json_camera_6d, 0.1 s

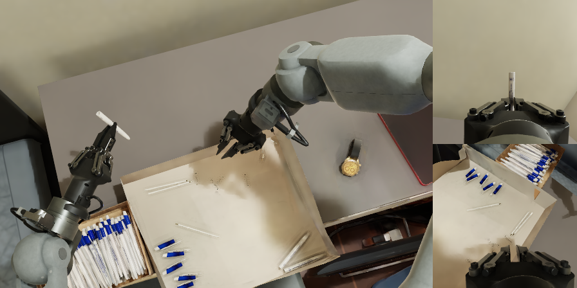R 10 21 1129, -44 47 76, -79 -60 -9, 14. L -207 -35 1073, 37 -88 29, 81 16 -56, 9. Camera 1248, 0 -26 -96
{"right": {"position": [0.010, 0.021, 1.129], "rotation": [-0.417, 0.646, -0.639, -0.795, -0.601, -0.088], "gripper": 0.014}, "left": {"position": [-0.207, -0.035, 1.073], "rotation": [-0.450, -0.443, -0.775, 0.811, 0.159, -0.562], "gripper": 0.009}}

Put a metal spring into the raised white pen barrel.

{"right": {"position": [0.026, 0.027, 1.143], "rotation": [-0.325, 0.741, -0.587, -0.878, -0.468, -0.104], "gripper": 0.013}, "left": {"position": [-0.207, -0.035, 1.073], "rotation": [-0.450, -0.443, -0.776, 0.812, 0.159, -0.561], "gripper": 0.000}}
